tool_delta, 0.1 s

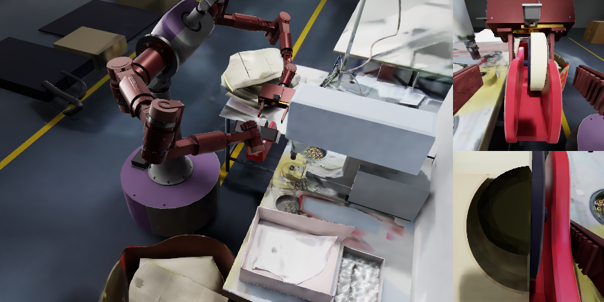R 145 963 1113, 25 71 66, 93 1 -37, 66. L 182 927 1187, -37 23 -90, -92 1 38, 91. Base. Camera 1058, 0 69 73, 100 0 0

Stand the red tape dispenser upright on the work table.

R500500500500500500459 L507504529500500501501
